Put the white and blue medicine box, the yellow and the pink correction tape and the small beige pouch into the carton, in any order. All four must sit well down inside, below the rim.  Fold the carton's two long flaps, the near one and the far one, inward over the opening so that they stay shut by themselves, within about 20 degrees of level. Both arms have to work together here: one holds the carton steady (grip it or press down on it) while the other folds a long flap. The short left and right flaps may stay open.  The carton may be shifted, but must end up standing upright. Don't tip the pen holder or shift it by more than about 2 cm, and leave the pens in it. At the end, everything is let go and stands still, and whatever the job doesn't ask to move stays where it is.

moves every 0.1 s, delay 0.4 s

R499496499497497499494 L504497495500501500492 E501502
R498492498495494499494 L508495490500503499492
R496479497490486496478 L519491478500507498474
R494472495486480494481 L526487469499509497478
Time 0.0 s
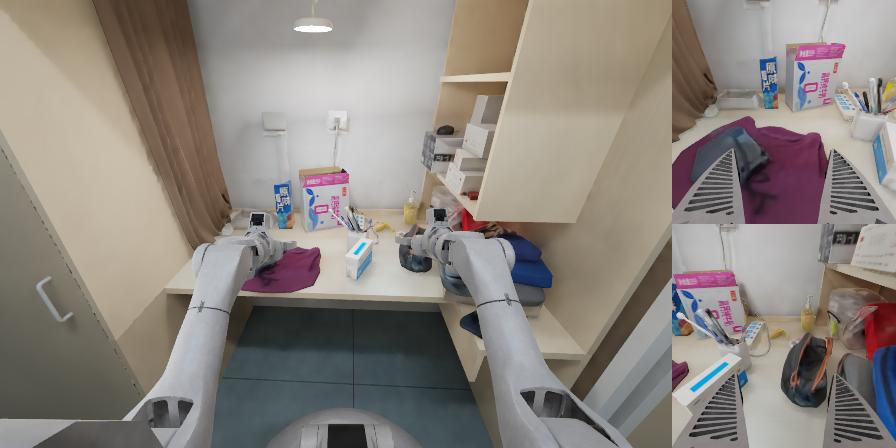C527 R567613446500545590600502499118e556592291 L452617443500547588600503499119e440594287 E500527

R503463494485478490473 L532484460499512496463
R505460493484476488481 L536481455499513496472
R512460488485480488479 L535481453499513496460
R518459484487484488488 L537480453499514496473
R520462478488489489488 L531483457498512497468
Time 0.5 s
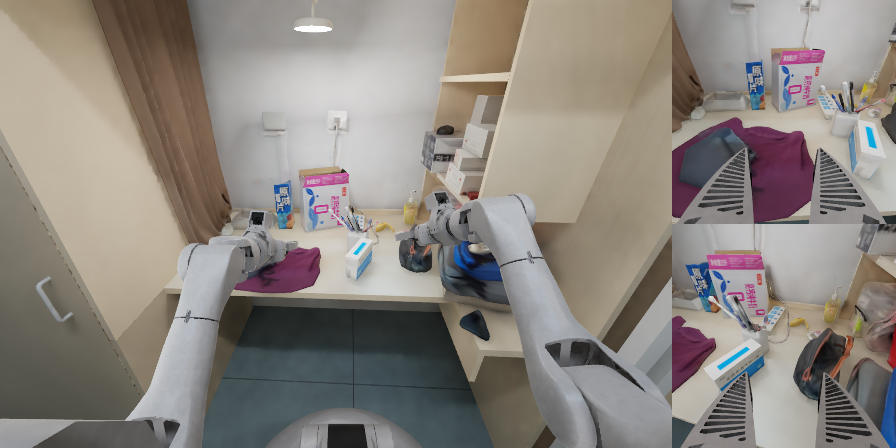C527 R561608443482560578597498524087e570583302 L461612434511546588599499488079e438596282 E500527

R515461474489492492494 L527485462498510497481
R516463473490496493494 L519489474499507498484
R509467469490498495500 L512493483499505499494
R508469465491500495500 L505497492
R505471462490501495500 L499500498
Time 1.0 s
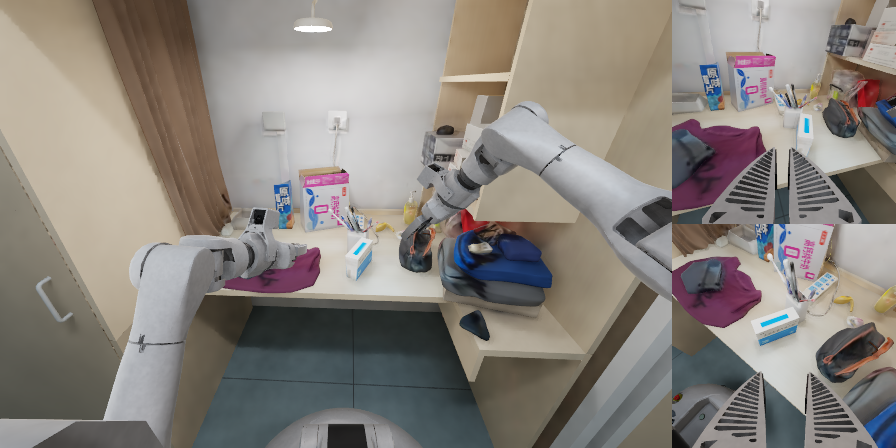C527 R558599429473585546581494559054e598549319 L479601411534546582594491466011e432598274 E500527

R504473461490502495500 L498501500
R501473461490502494500
R500477472493501495500
R498479485497501496500
R498490491
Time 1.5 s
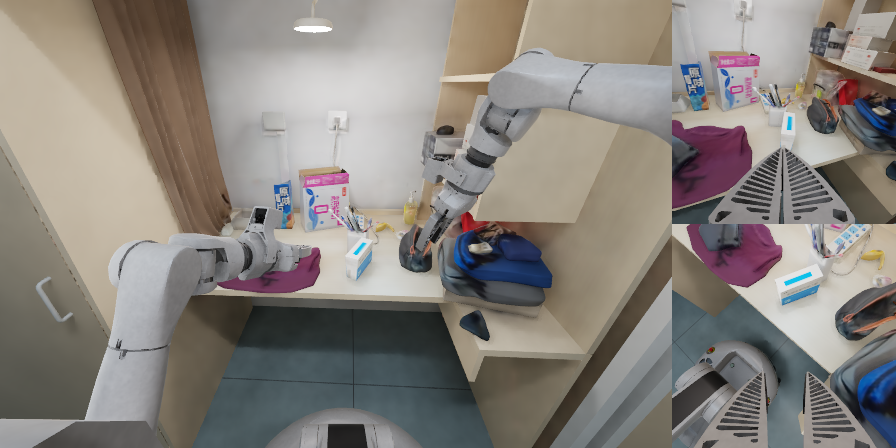C527 R560594405480596521578503562051e606519319 L484599405540546579591489460000e429597273 E500527

R500493500
R501498500
hold
hold
B505501502
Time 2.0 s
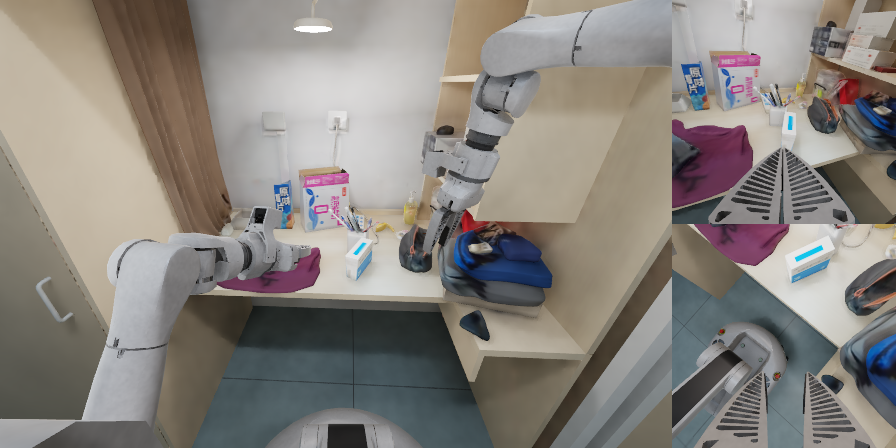C527 R560588393486598511580504560051e603502318 L484599406540546579591489460000e428597273 E500527

B510503504
B514504506
B518505507
B520506508
B521507508
B522508508
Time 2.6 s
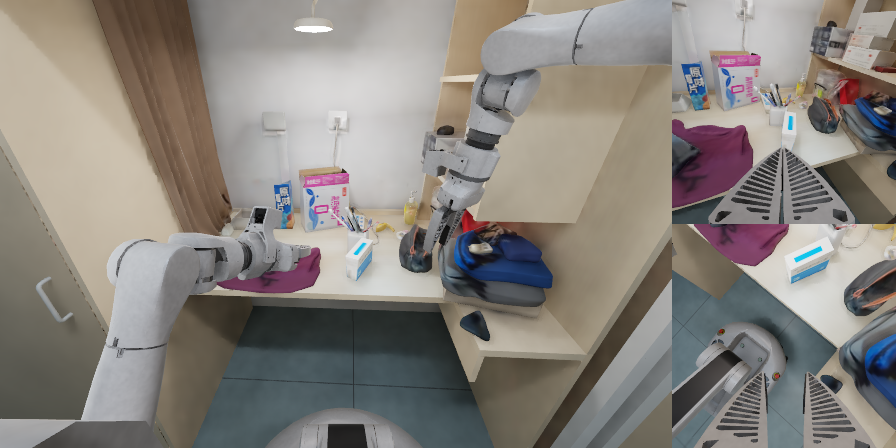C527 R560588394486598511580504560051e603501318 L484599406540546579591489460000e428597274 E500527

B522508508
B522508508
B521508508
B521508508
B521508508
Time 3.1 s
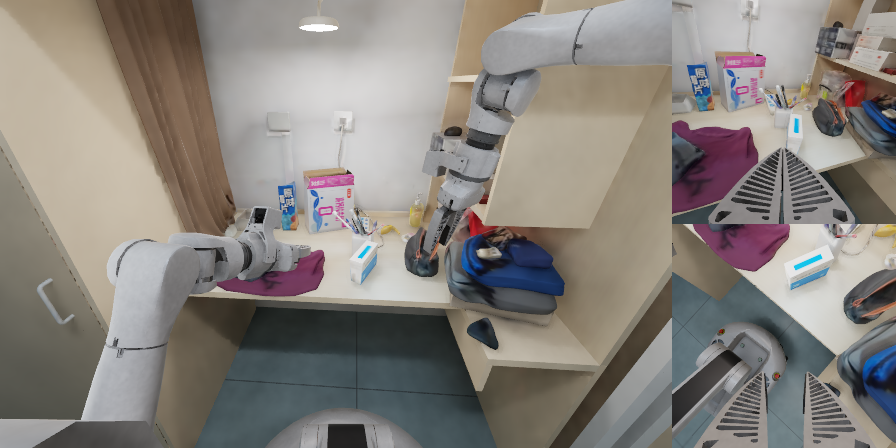C527 R557587391486598511580504559051e599501315 L480598404540546579591489460000e424596272 E500527

B521508509
B522508508
B522507508
B522507508
B521507509
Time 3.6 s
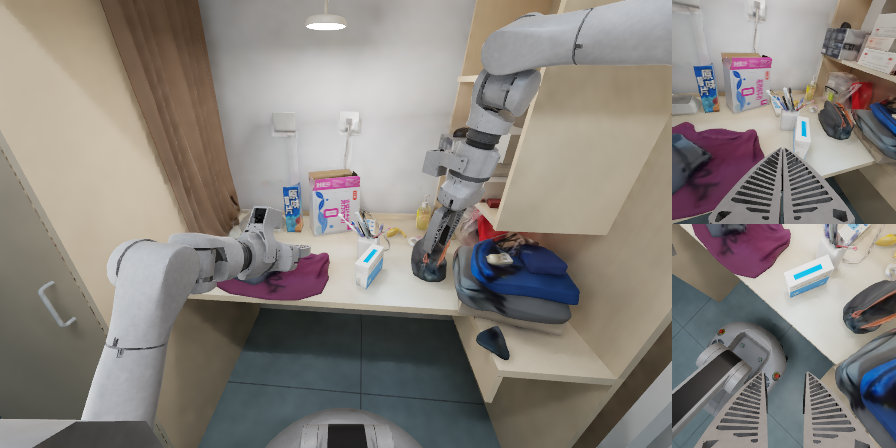C527 R559587392486598511580504559051e602501317 L482598405540546579591489460000e426596273 E500527

B521508508
B521508508
B521508508
B522508508
B522508508
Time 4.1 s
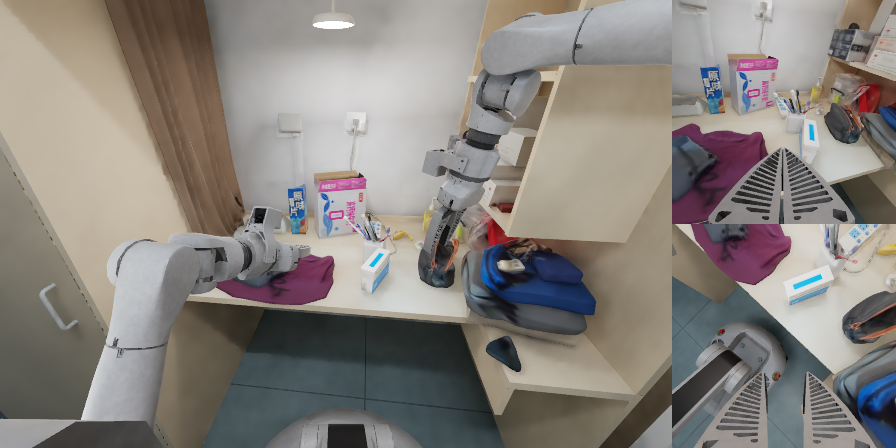C527 R556587392486598511580504560051e600500316 L480598404540546579591489460000e424596271 E500527

B522508509
B522508509
B521507508
B521507508
B521507508
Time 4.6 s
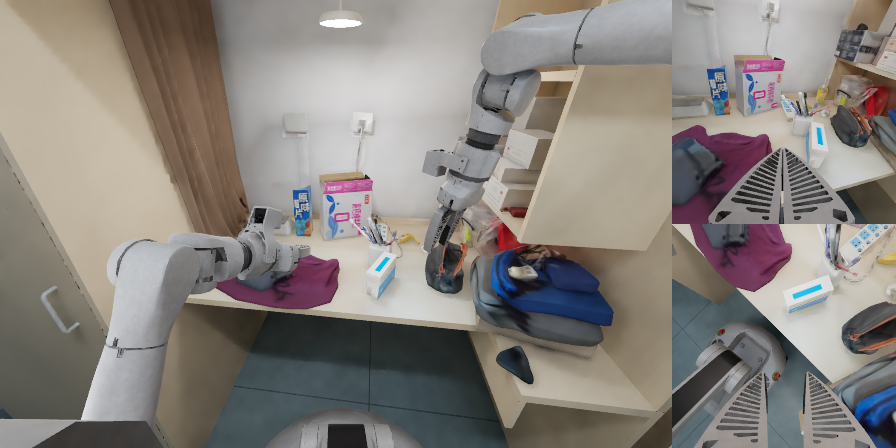C527 R553586393486598511580504559051e596499317 L477597406540546579591489460000e421594274 E500527

B521508508
B522508508
B522508508
B522508508
B522508509
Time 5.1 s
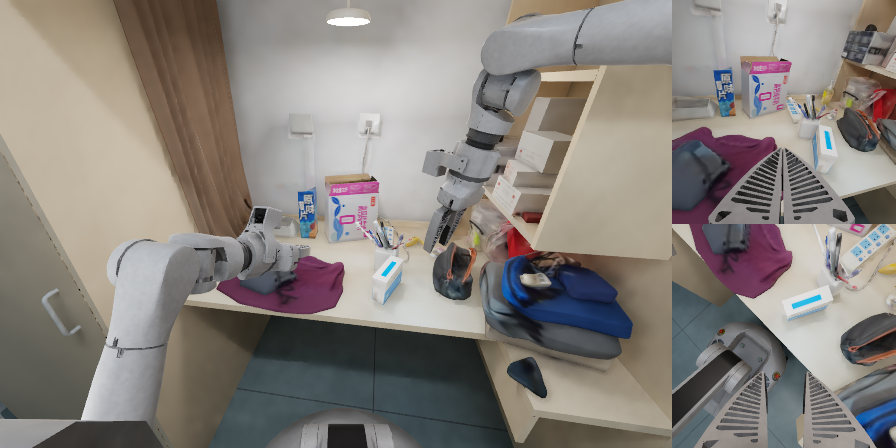C527 R558582394486598511580504560051e601496318 L481593406540546579591489461000e426591273 E500527

B522507509
B522507509
B521507508
B521507508
B521508508
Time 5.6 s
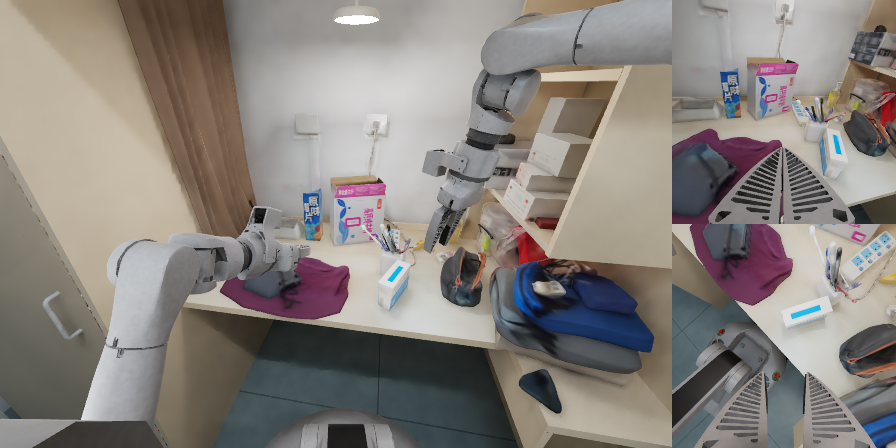C526 R558584390486598511580504559050e601498314 L482595402540546579591489460000e425593270 E500527

B521508508
B522508508
B522508508
B522507508
B522507508
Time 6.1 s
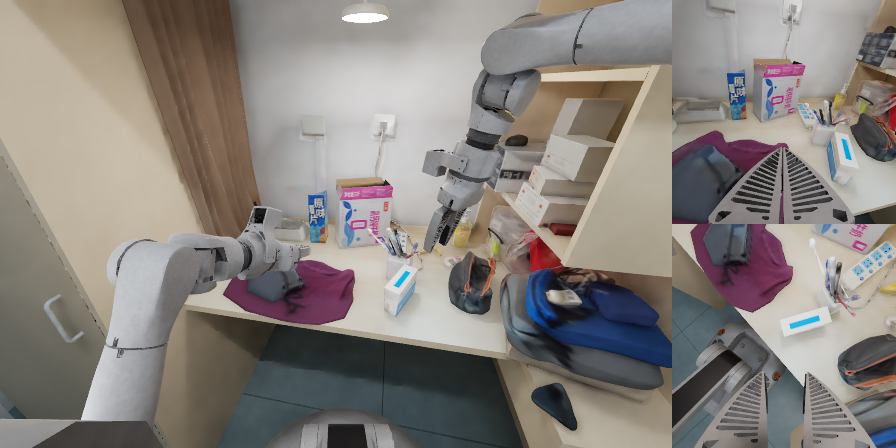C527 R556587393486598511580504560050e600501317 L480598404539546579591489461000e425596272 E500527

B522507509
B522507509
B522508509
B522508508
B521508508
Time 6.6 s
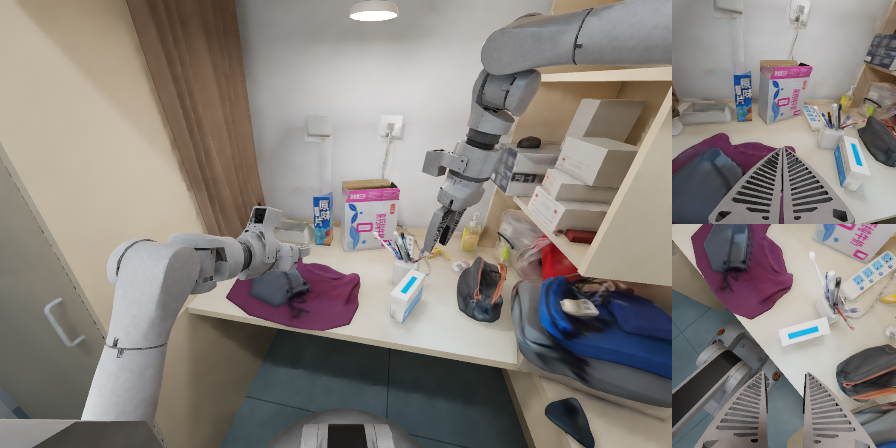C527 R557585390486598511580504559050e600498315 L481596403540546579591489460000e425594271 E500527

B521508508
B521507508
B521507508
B522507508
B522507508
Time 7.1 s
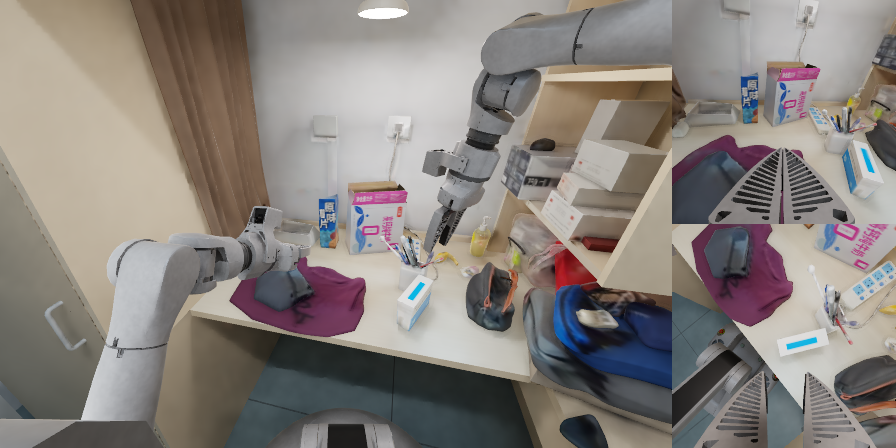C527 R558585391486598511580504560050e601499316 L481596403540546579591489461000e426594270 E500527

B522507508
B522507509
B522507509
B522508508
B522508508
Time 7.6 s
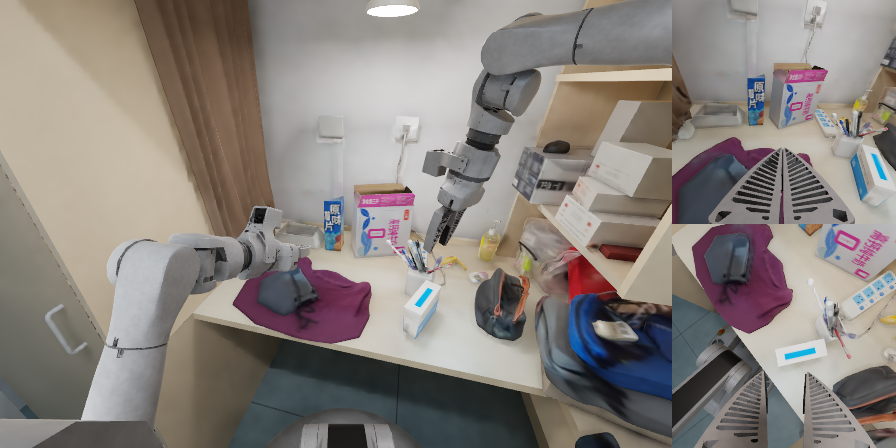C527 R556588391486598511580504560050e600502316 L480599403539546579591489461000e425597270 E500527

B522508508
B522507508
B522507508
B522507508
B522507508
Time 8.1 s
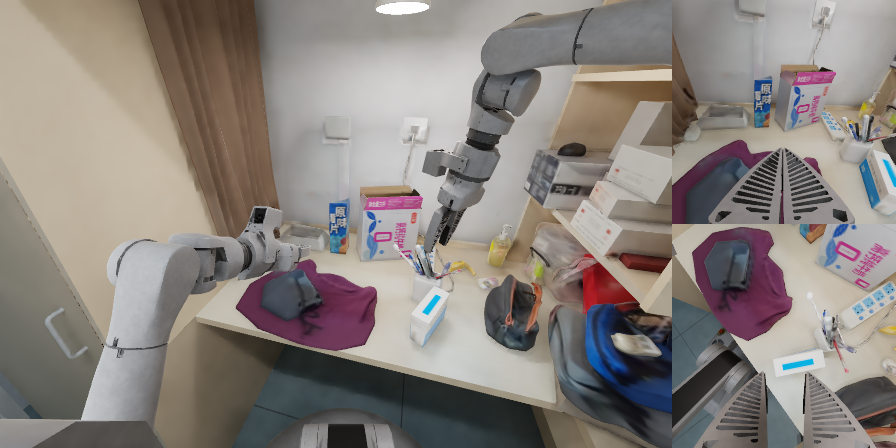C527 R558586394486598511580504560050e602499318 L482597406540546579591489460000e427595273 E500527

B521507509
B521507509
B521507509
B522507508
B522507508
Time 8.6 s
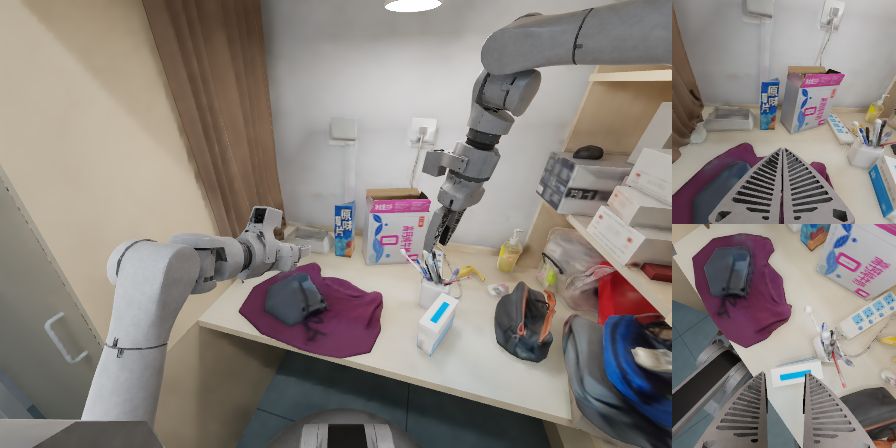C528 R558590392486598511580504560050e601504317 L482601405540546579591489460000e426599272 E500527

B522508508
B522508508
B522508508
B522507508
B522507508
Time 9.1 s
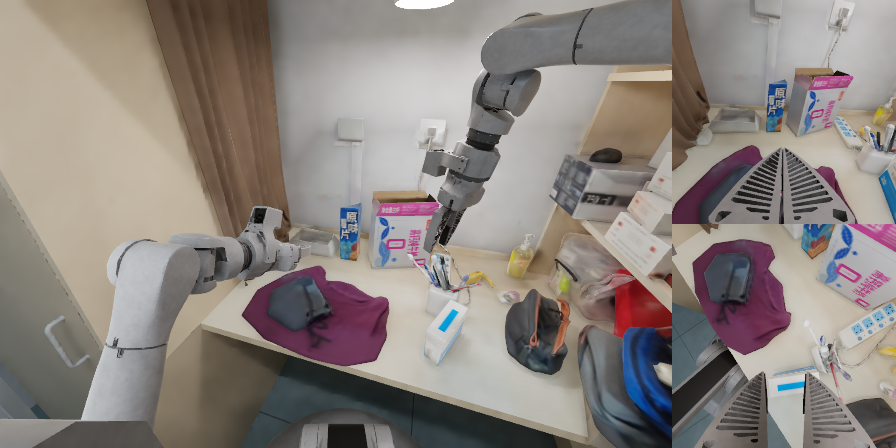C527 R558587391486598511579504561050e602500316 L481598402539546580592489462000e428596269 E500527

B522507508
B522507508
B522507508
B522507509
B522507509
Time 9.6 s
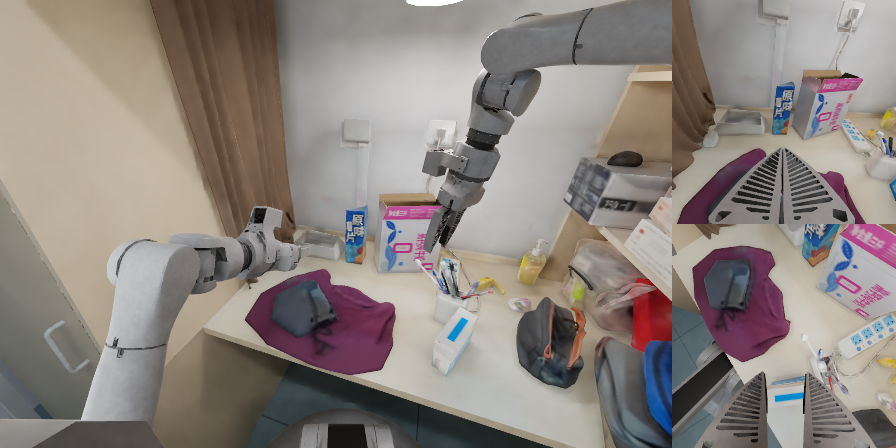C528 R558586392486598511579504561050e602500317 L481597403539546580592489462000e427595270 E500527

B522507509
B522507508
B522507508
B522507508
B522507508
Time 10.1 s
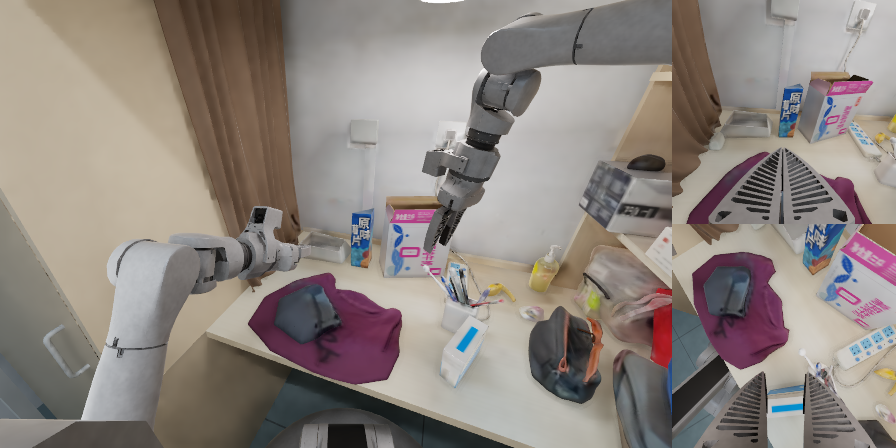C528 R559587389486598511580504560050e603501314 L482599401539546579591489461000e428596268 E500527

B522507508
B522507508
B522507508
B522507508
B522507508
